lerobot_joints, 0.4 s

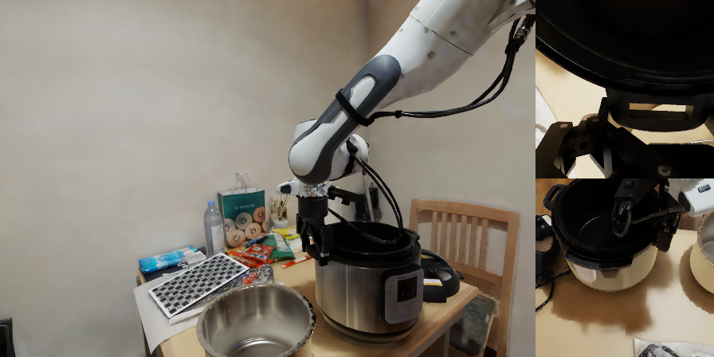R joints -4 21 5 -112 -2 135 -73, 619 7 204, 1 0 -100, -97 25 -1, 82. Camera 150 453 515, 82 -55 -15, -57 -82 -6
{"j1.pos": -4.4, "j2.pos": 21.4, "j3.pos": 5.3, "j4.pos": -112.5, "j5.pos": -1.6, "j6.pos": 135.4, "j7.pos": -72.8, "grip.pos": 93}

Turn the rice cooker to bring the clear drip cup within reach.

{"j1.pos": -4.7, "j2.pos": 14.6, "j3.pos": 7.6, "j4.pos": -121.0, "j5.pos": -1.8, "j6.pos": 136.3, "j7.pos": -84.0, "grip.pos": 47}
